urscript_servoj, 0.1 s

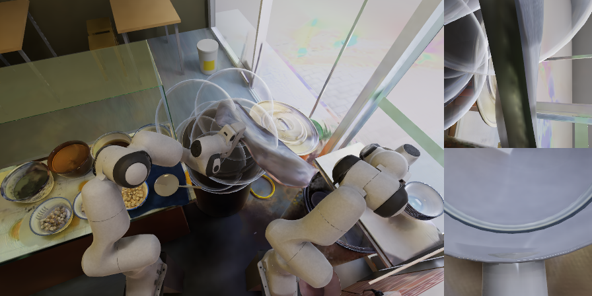R joints -49 34 -7 -101 5 139 35, 380 -862 141, 3 -5 -100, -75 -66 1, 36. L joints 10 32 -53 -126 4 206 -17, 524 -143 305, 52 -72 -46, 24 -39 89, 8. Camera -154 -25 1219, 56 -2 -83, -2 -100 1
servoj([-0.8620, 0.5953, -0.1212, -1.7696, 0.0942, 2.4184, 0.6035]) # right
rq_move(138) # right
servoj([0.1783, 0.5647, -0.9246, -2.2071, 0.0652, 3.5940, -0.2958]) # left
rq_move(230) # left

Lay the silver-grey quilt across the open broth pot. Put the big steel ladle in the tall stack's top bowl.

servoj([-0.8663, 0.5860, -0.1178, -1.7791, 0.0990, 2.4178, 0.5973]) # right
rq_move(255) # right
servoj([0.2475, 0.6228, -0.9477, -2.1751, 0.1306, 3.5620, -0.3009]) # left
rq_move(255) # left
